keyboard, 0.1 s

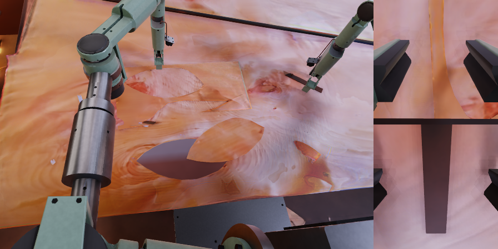R 535 746 570, 1 100 -1, 52 0 86, 75. L -62 720 629, -2 100 -1, 9 -1 -100, 48. Camera 755, 6 89 44, 100 -6 0

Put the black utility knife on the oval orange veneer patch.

R> x38 L> z2
